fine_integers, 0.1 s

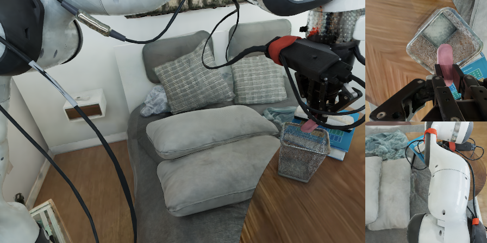R 609 -382 140, 16 -1 -99, 39 92 5, 20. Camera 134 -515 391, 53 67 -51, 76 -65 -7
60897,-38238,13951,5956,29225,284,1966

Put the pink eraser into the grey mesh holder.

60739,-37699,12469,5590,29296,313,5
